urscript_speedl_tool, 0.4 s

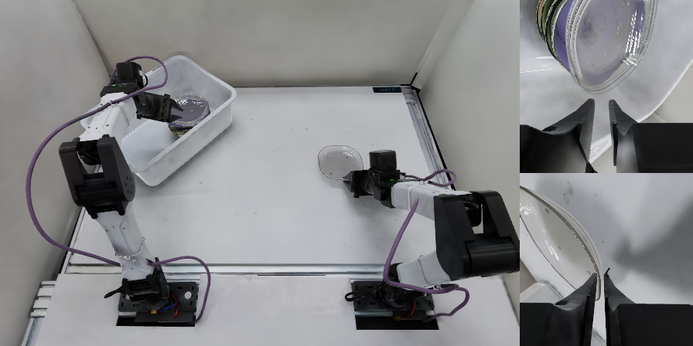R 259 821 462, -4 80 60, 4 60 -80, 3. L -274 703 641, 17 81 57, 22 -59 78, 17. Camera 856, -2 86 51, 100 2 0

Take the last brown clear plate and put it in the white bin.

speedl(in_tool([-0.096, -0.079, -0.042, 0.00, -0.16, -0.20]), a=5) # right
rq_move(255) # right
speedl(in_tool([-0.087, -0.003, -0.074, -0.06, -0.19, 0.25]), a=5) # left
rq_move(202) # left
